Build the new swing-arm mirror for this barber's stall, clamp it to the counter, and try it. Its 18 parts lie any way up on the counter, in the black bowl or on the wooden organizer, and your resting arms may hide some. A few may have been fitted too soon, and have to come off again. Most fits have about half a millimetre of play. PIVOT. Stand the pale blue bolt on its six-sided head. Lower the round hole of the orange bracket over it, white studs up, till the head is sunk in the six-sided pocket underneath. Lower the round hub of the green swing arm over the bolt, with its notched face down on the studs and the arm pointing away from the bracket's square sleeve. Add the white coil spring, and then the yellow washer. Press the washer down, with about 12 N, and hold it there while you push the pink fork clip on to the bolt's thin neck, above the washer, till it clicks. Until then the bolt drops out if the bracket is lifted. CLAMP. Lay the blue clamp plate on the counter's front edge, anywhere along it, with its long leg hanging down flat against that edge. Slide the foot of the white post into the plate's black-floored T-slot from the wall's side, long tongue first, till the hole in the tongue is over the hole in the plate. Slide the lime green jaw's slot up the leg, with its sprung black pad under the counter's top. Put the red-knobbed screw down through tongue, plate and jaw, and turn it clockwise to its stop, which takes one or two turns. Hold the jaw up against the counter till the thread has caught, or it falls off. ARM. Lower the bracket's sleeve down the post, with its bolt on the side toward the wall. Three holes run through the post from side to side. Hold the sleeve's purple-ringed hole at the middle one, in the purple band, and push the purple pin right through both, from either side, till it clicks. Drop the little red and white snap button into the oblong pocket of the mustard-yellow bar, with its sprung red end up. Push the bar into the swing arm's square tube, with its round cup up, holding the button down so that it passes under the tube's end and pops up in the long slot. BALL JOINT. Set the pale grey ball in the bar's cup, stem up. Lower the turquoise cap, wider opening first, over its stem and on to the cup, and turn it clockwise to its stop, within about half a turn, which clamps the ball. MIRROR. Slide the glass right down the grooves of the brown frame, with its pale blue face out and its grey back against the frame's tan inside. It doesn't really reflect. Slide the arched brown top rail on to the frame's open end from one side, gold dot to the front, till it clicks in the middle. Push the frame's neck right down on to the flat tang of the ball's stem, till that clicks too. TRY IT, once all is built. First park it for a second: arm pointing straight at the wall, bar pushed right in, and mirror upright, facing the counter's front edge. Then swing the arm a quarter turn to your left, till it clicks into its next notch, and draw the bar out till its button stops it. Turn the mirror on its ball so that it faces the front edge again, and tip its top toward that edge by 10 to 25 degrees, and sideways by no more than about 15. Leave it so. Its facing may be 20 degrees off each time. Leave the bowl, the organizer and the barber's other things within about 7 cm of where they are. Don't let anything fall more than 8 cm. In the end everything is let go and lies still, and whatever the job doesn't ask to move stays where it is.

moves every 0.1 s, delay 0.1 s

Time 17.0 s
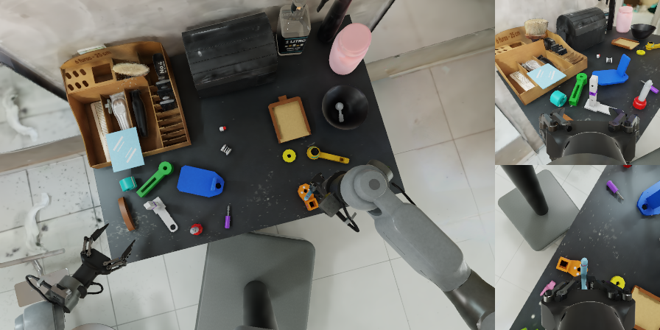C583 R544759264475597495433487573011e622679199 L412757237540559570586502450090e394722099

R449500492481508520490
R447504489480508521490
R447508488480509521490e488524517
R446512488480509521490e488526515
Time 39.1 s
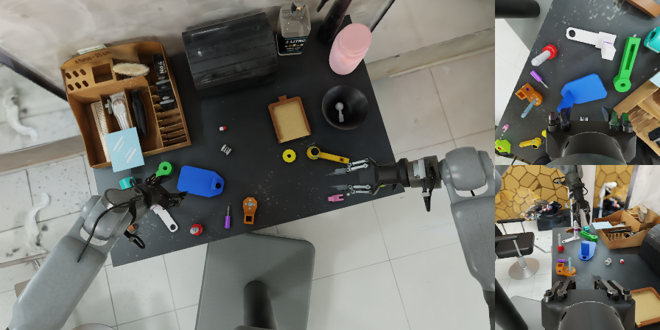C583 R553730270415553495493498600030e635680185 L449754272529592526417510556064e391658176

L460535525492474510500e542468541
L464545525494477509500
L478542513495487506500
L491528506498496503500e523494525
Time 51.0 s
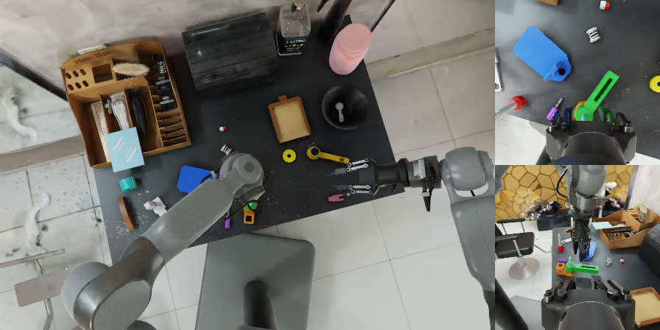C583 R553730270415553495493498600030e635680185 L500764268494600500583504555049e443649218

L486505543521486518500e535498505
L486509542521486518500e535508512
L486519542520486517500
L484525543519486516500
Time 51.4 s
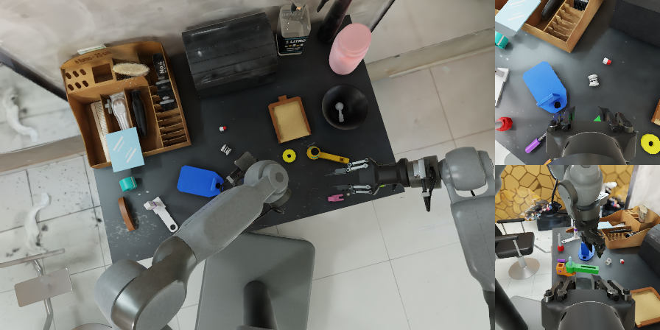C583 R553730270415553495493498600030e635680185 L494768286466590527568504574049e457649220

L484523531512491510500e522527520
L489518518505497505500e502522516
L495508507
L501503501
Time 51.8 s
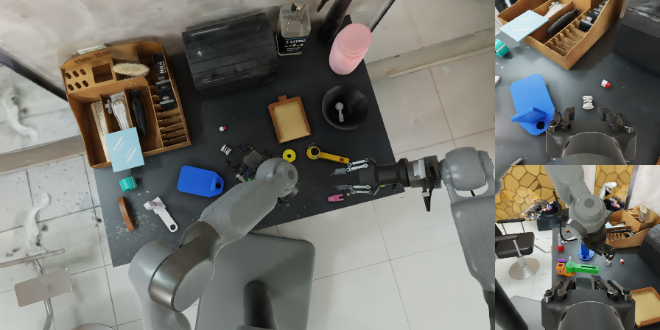C583 R553730270415553495493498600030e635680185 L488776295455583533561502579049e465656225

L502499501
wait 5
L498506504501499500500
L495512507
L490521510
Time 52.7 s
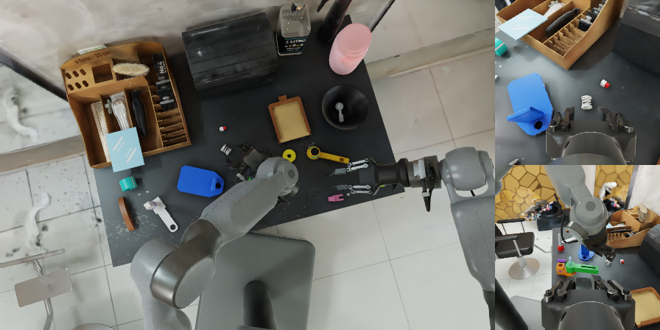C583 R553730270415553495493498600030e635680185 L488777296455583534561501580049e465658227

L486525512501499499500
L487520509
L491512505
L497505503
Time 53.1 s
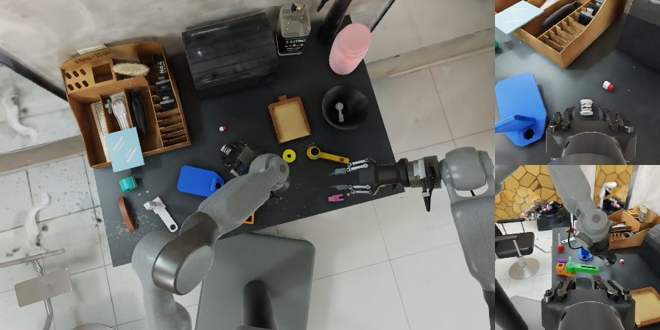C583 R553730270415553495493498600030e635680185 L485785300455583534560500580049e464663230

L498503501
L498501501500500500462
L498500501500500500462
L499500500500500500473
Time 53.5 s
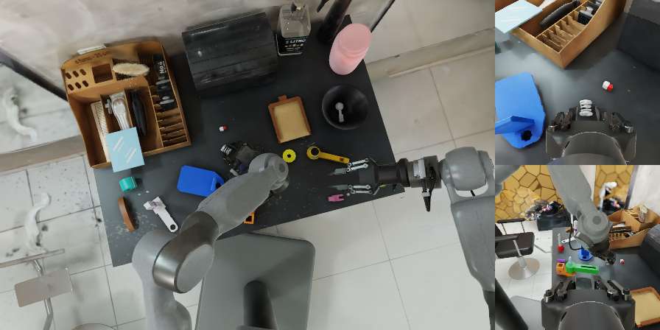C583 R553730270415553495493498600030e635680185 L484785300455583534560500580024e464664230

L500500500500500500487
L500500500500500500487
L500500500500500500487
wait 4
L500495500
L500491500
L500479499
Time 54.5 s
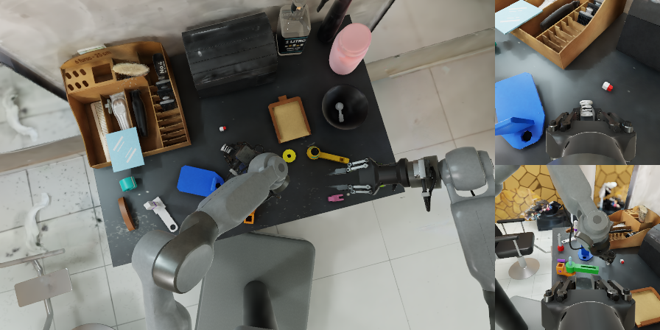C583 R553730270415553495493498600030e635680185 L484784301455583534560499580024e463662229

L500470498499499499490
L507464488495496488490
L512462477492494478490
L512465473491492473490
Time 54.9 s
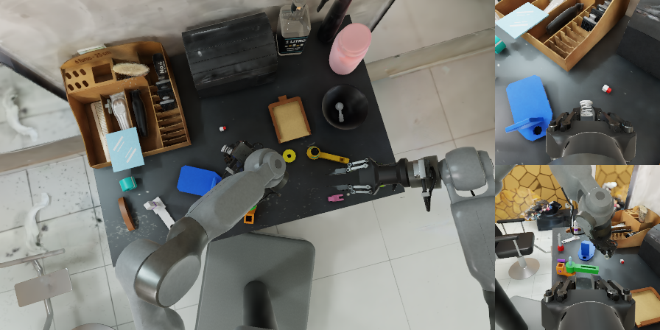C583 R553730270415553495493498600030e635680185 L486771296467591526555496583024e452656224

L515473469490492472490
L515479468490492472490
L516481468490492472490
L516483469490492472490
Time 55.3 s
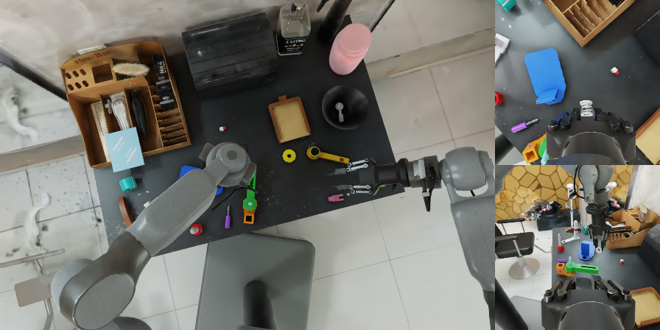C583 R553730270415553495493498600030e635680185 L492762283505599510541489591024e427656216

L515484469490492472490
L515486469490493472490
L515487469490493472490
L516491468489492472490
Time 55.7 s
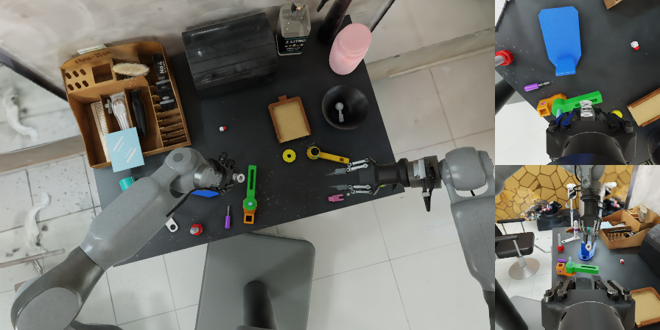C583 R553730270415553495493498600030e635680185 L498755271544590499525489596024e405667207

L515493467489492472490
L515498467489493472490
L515502467489493472490
L510510475492495481490
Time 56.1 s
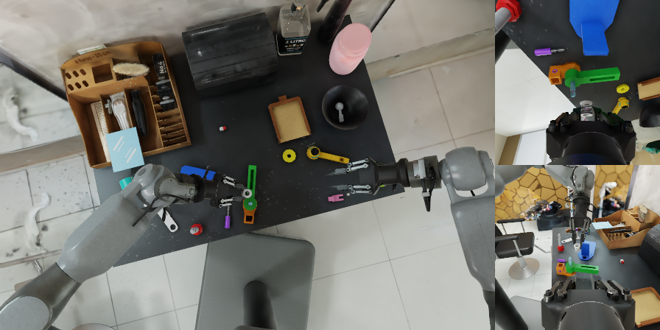C583 R553730270415553495493498600030e635680185 L504753260576564494510497599024e391681199

L506514483495497489490
L505507492498499495490
L501504496
hold
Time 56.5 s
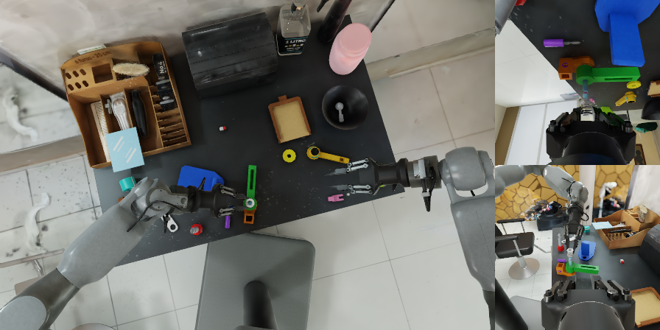C583 R553730270415553495493498600030e635680185 L505757256582557494507500600024e387687196

L501499499
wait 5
L501501500500501498490
L501503499499502497490
L499506500499502498490
L499505501
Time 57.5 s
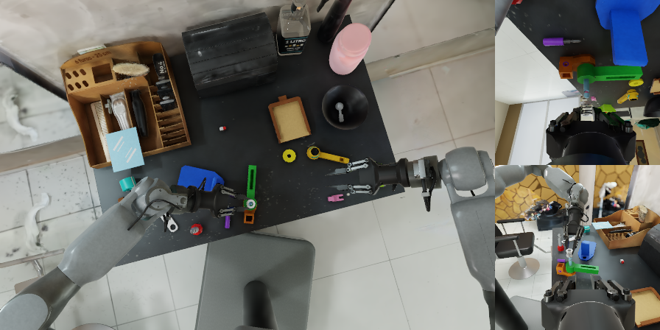C583 R553730270415553495493498600030e635680185 L506758255584554492510500600024e387688196

L499505501
L499505500
L499506500
L499506501
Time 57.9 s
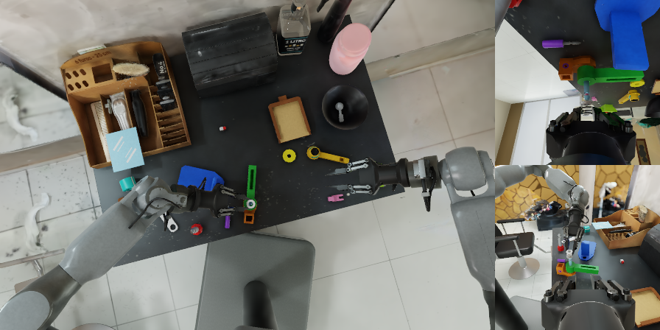C583 R553730270415553495493498600030e635680185 L506759255584553492510500599024e387688197

L499506501
L499505501
L499506501
L499506501
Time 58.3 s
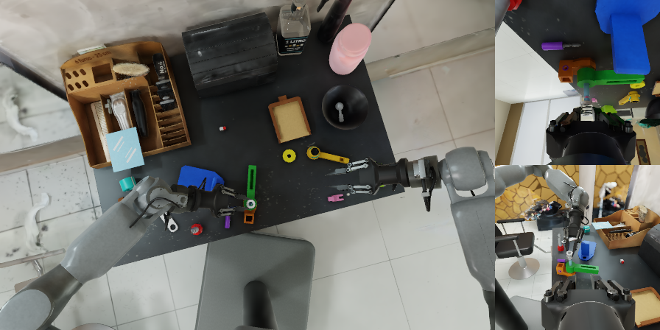C583 R553730270415553495493498600030e635680185 L506760255584553492510500599024e387689197

L499506501
L499507500
L499508500
L499507500
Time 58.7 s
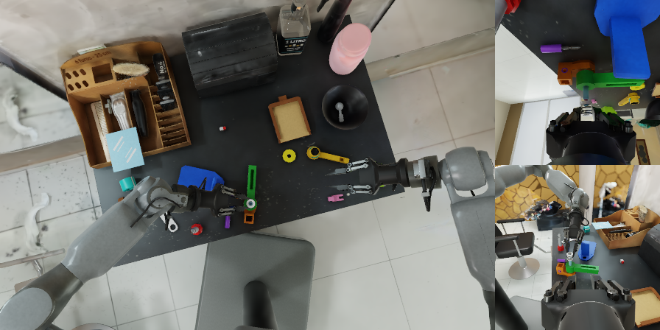C583 R553730270415553495493498600030e635680185 L506762255584553492510500600024e388689198

L500507500
L499505500
L499503500
L499503501
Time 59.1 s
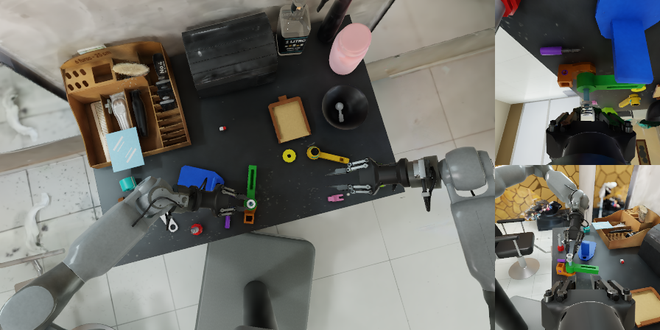C583 R553730270415553495493498600030e635680185 L506763255584553492510500599024e388689199

L498503501
L498503500
L499503500
L499502500
L499502500
L499502500
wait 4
L500506500
L500511500501500500490
L499514500
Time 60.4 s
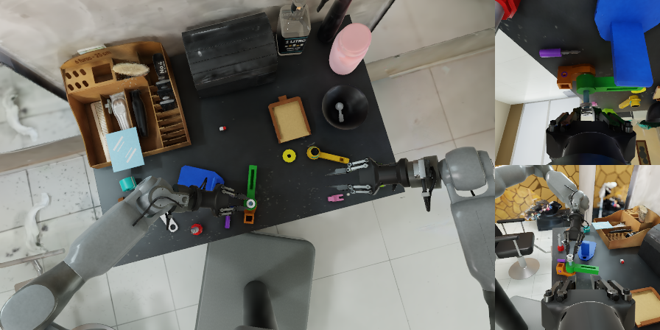C583 R553730270415553495493498600030e635680185 L505766255584554492510499599021e388690199

L500513499500500500491
L500510500500500500491
L499510499499500501491
L497509499
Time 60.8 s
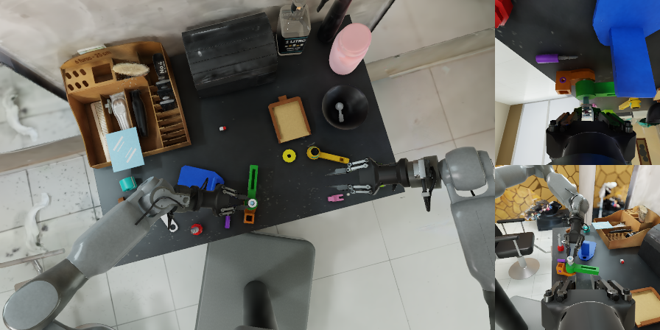C583 R553730270415553495493498600030e635680185 L506767256585552492511498599021e389690200

L497509499
L497508498
L497508498
L497508498
L497508498
L497508498
L497508498
L499502499500500500490
L502497500
L501498500500500500524
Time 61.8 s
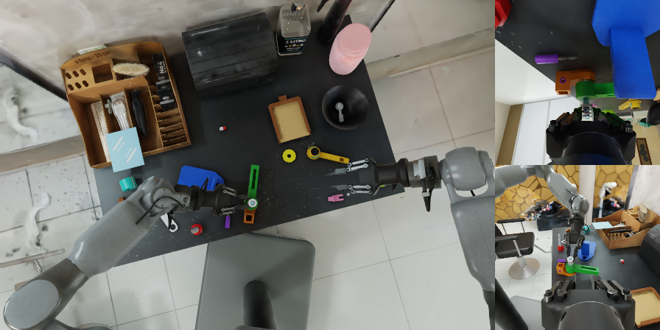C583 R553730270415553495493498600030e635680185 L506768256585553492511498599021e389690201

L501498500500500500524
L502497500500500499518
L502495501501500498505
L502495501
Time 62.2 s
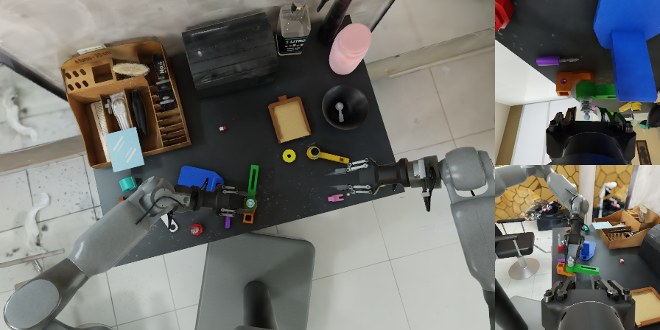C583 R553730270415553495493498600030e635680185 L506769255584553492511499599043e389690201

L502495501
L502496501
L501497501
L501498500
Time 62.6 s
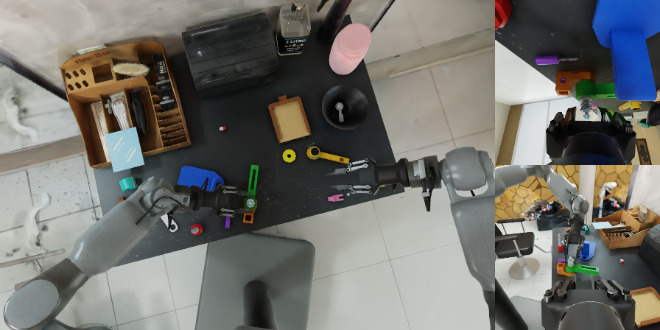C583 R553730270415553495493498600030e635680185 L506768256585552492511498599043e389690200

hold
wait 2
R510498500500503500500 L496497500
R521496500500506500500 L492495501
R545491501500509500500 L484487502
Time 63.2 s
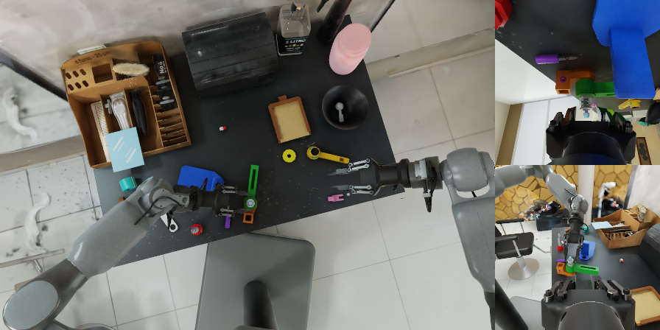C583 R556729270415553498496498600030e637680182 L505766256585552492511498599043e388690199

R563487501500511501500 L477481503
R553489502500511501500 L502477505500496504495
R536493501500509500500 L532476505499493508495
R515496500500504500500 L558484497500495508500
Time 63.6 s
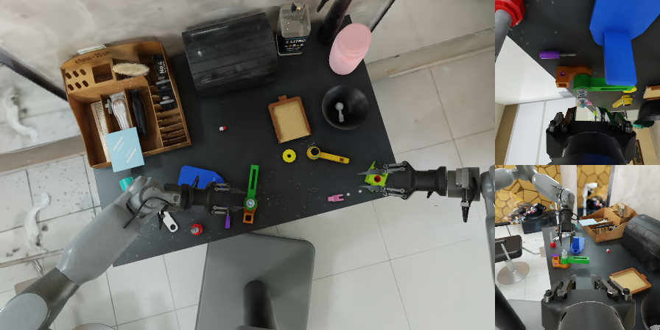C583 R575726270416553508509499600030e642681174 L506758258582557497504500600039e389688198

R505498500 L565498496500495507500
L566512493498495507500
L564516494499495507500
Re498494500 L563521495499496507500
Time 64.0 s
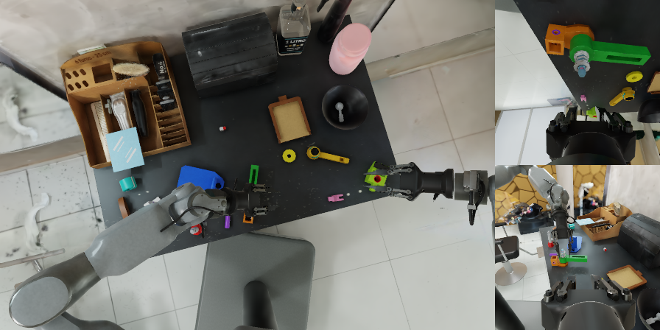C583 R576725270416553509510499599030e643681172 L533760259576564505494500600039e403681212

Re498493500 L563524495499496506500
L558531499499496505500
L554535500499497505500
L535530502499498504500
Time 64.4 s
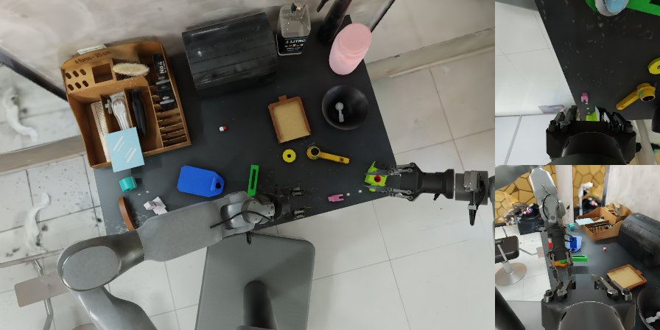C583 R577725270416553510511499599030e642679172 L557771258571570508488500599039e422681227

L519521502
L506511504
L502504501
hold
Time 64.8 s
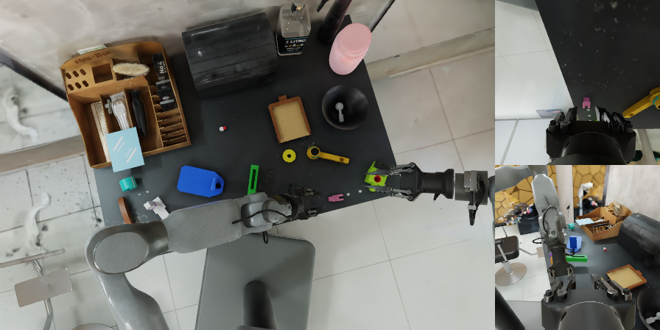C583 R577725270416553510511499599030e642679172 L562777258570571508487501599039e431684232

hold
hold
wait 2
L505507501
L509513502
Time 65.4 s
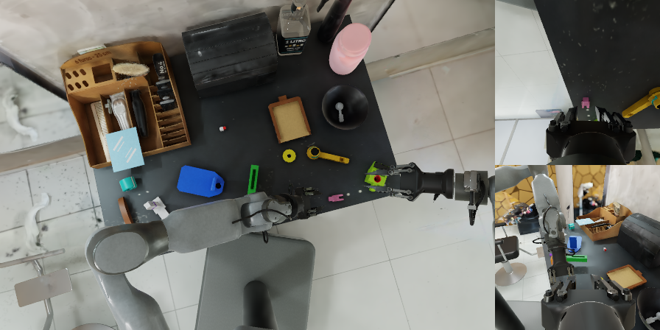C583 R577725270416553510511499599030e642679172 L562777258570571509487500599039e433685233

L516521502
L521524504501500500500
L516519503
L509511502
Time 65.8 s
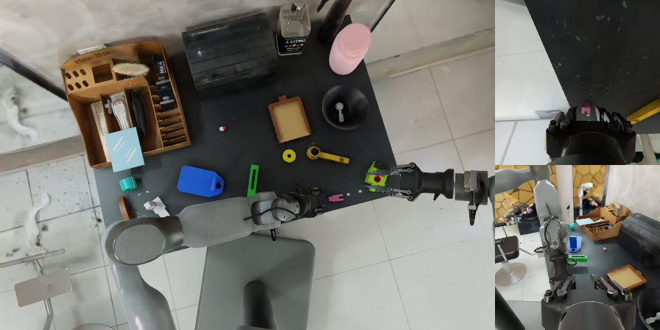C583 R577725270416553510511499599030e642679172 L569785259570571508488500599039e439688236

L504504503
L502502500
L501500500500500500461
L500500500500500500461
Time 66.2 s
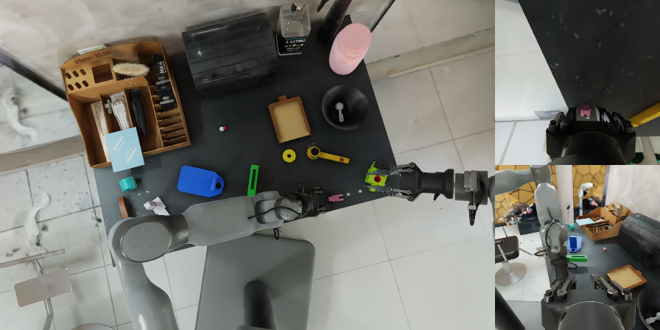C583 R577725270416553510511499599030e642679172 L570786260570571509487500599027e441690236

L500501500500500500474
L500501500500500500487
L500501500500500500487
L500501500500500500487
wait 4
L500491500
L500482500
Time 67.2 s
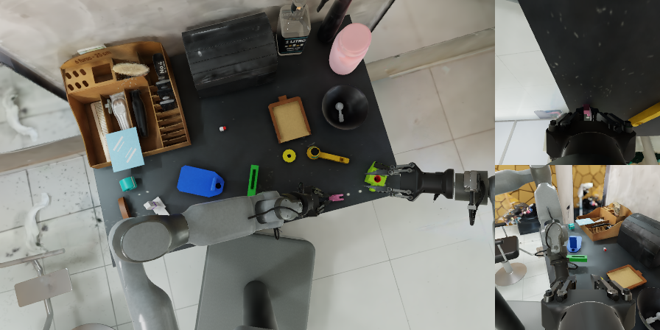C583 R577725270416553510511499599030e642679172 L570786260570571509487500599014e440688236

L495460502
L489445505501501500490
R495508504500501498536 L473445512502502499490
R489515508499502496536 L460454515502503500490
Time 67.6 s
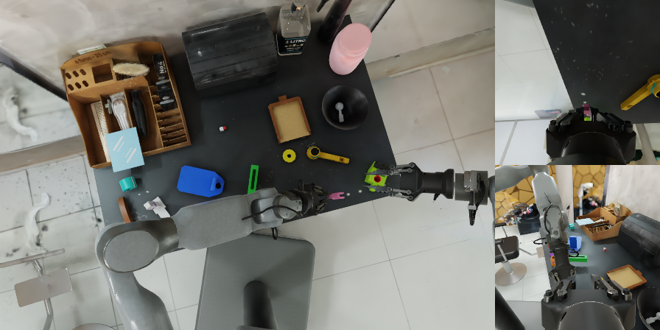C583 R576726271416553511512498599040e641679173 L565768262570571508489499599014e432681231

R477533514497504491526 L447467518502503501490
R468546520496506487507 L445472517502504500490
R461554519496505486500 L441480514501504500490
R460555519496505486500 L439484512501503500490
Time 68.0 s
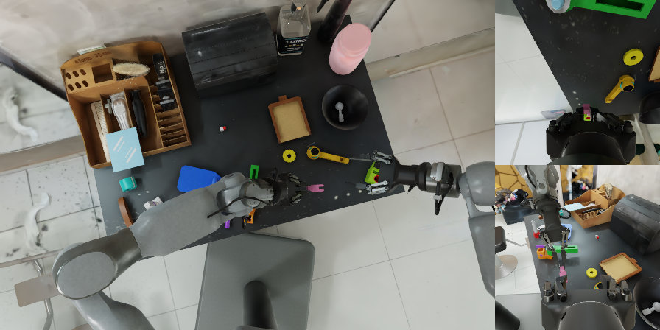C583 R566742280427566516521499598066e637677180 L542757268570572505496497600014e416675221

R460557519495505487500 L438488509501503500490
R459557519496504487500 L437490505500504500490e466497469
R459557517496504489500 L437493500500504500490e468500468
R459556515496503490500 L436495498500504500490
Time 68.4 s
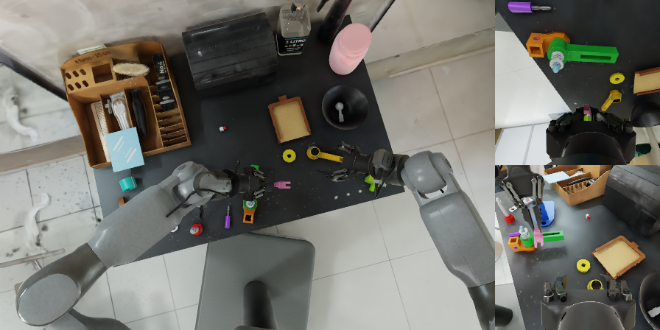C583 R551763290441578519530499596066e627676192 L517754269569572501502497600014e401675209

R470543510497501494500 L437501490499505500490
R479527505499500497500 L439504487499505499490
R493512504 L447512480498505499490
R497504500 L454520477498504499490
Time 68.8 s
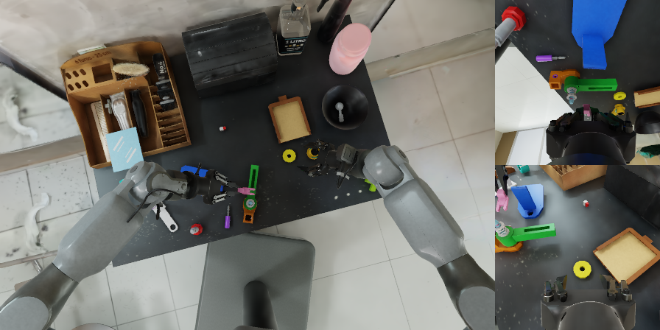C583 R543776293446582518531499595066e620678201 L492757263569572494510499599014e390679198

L477520482498503499490
L497517490
L505508495
L502503496
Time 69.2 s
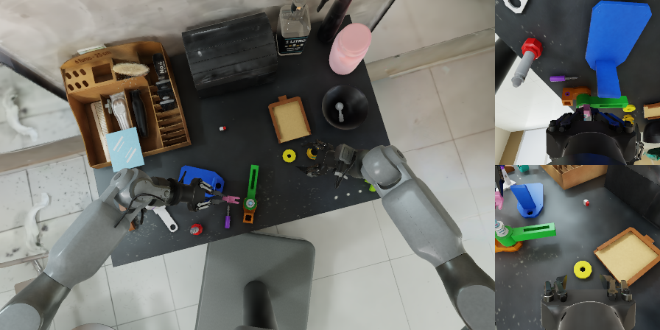C583 R543776293446582518531499595066e619679202 L486764258570571491513500599014e386683193

hold
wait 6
R497506502
R493513503499500501500
R487521503
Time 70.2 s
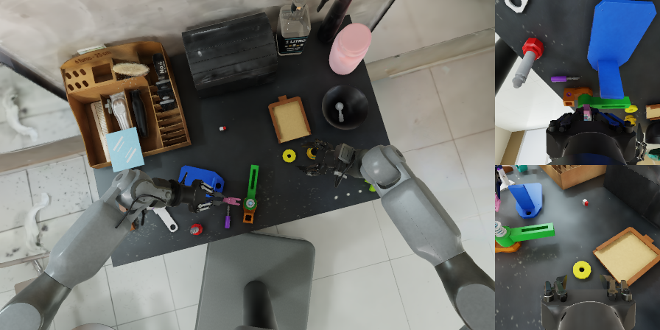C583 R542778293446582518532500595066e618680203 L487763258570571491513500599014e386683193

R484527504
R486521502
R490514500
R495505501
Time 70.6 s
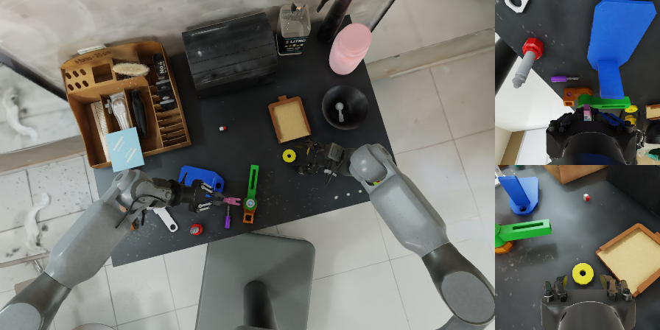C583 R537786295446582517531501595066e615684206 L487763258570571491513500599014e386683193

R497501500
R499500500500499500462
R499500500500499500462
R499500499500499500473
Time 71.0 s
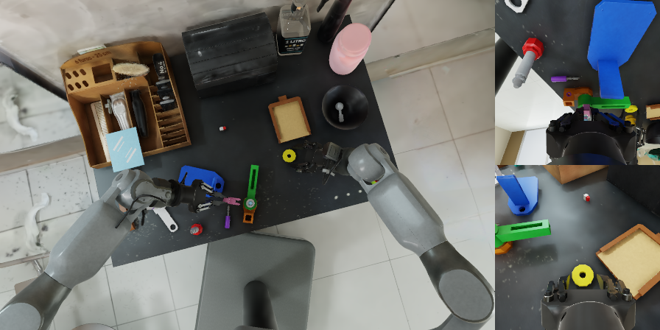C583 R537786295446582517531501595041e615685207 L487763258570571491513500599014e386683193

R499500499500499500488
R500500499500500500488
R500500499500500500488
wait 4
R500496500
R500491500
R499477500
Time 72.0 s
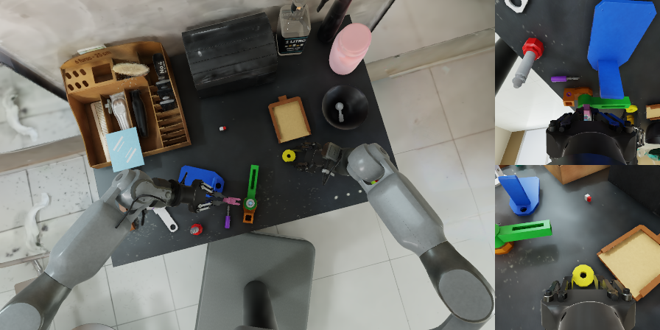C583 R536785294446582517530501595041e615683206 L487763258570571491513500599014e386683193

R498466499
R486455488501495500490
R476450475501490500490
R466454464502487501490
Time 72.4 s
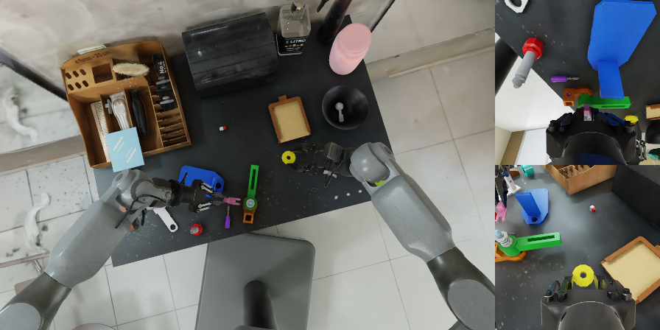C583 R532770288445582513524502597041e615676204 L487763258570571491513500599013e386683193

R462460458502486501490
R459468453501485500490
R458471453501485500490
R457482451501484500490
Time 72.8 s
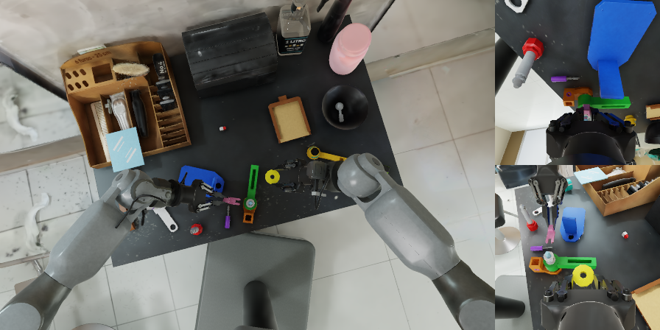C583 R516757270443582502505500600041e614668201 L487763258570571491513500599013e386683193

R457491451501484500490
R470503466500489500490
R483510482500494500490
R495509495
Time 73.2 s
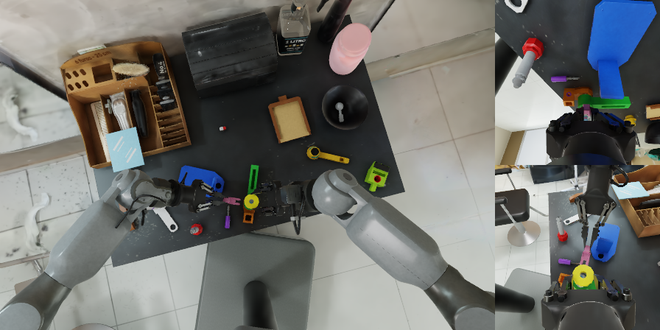C583 R504757257443582494489500599041e611665201 L487763258570571491513500599013e386683193

R498504497
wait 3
R500502501
R501504501
R501506500
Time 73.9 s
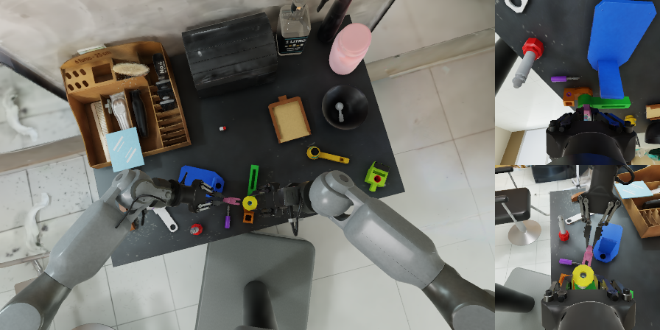C583 R504758256443582493488500599041e611666202 L487763258570571491513500599013e386683193

R501506500500500501490
R501504500
R501503500
R501503500
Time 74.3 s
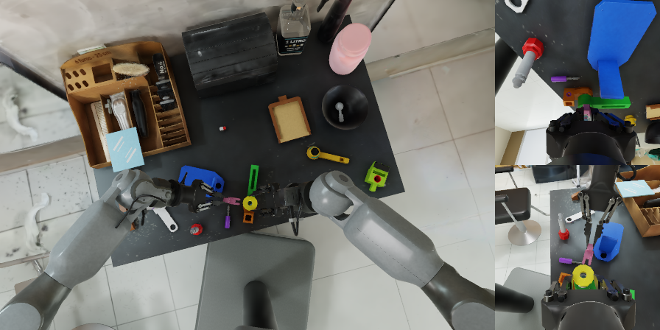C583 R504760256442581493488500599041e611667202 L487763258570571491513500599013e386683193

R501504500
R501505500
R500504500
R500504500
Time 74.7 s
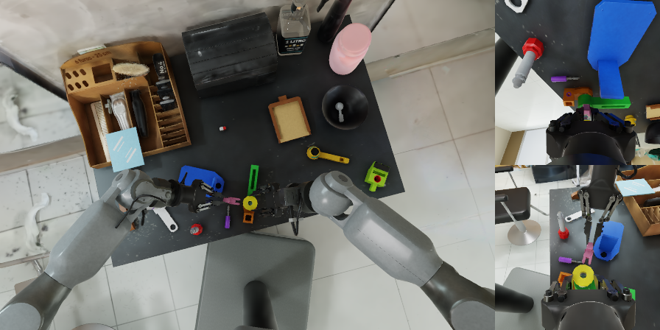C583 R504762256442581493488500599041e611668203 L487763258570571491513500599013e386683193

R500504500
R501505500
R501505500
R500505500
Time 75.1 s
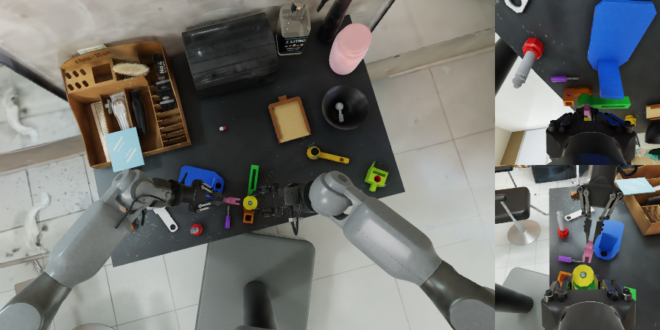C583 R504763256442581493488500599041e611668203 L487763258570571491513500599013e386683193

R500504500
R500504500
R500504500
R500504500
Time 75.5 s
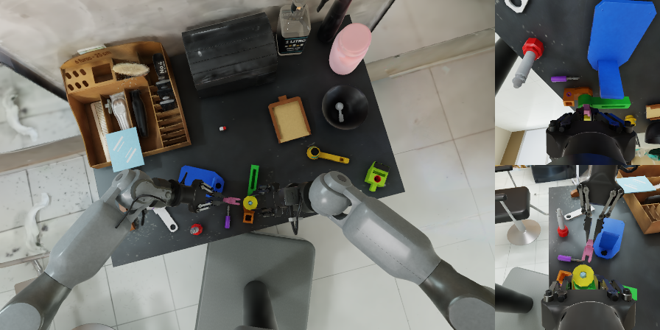C583 R504764256442581493488500599041e611669203 L487763258570571491513500599013e386683193

R500503500
R500503500
R500503500
R500504500
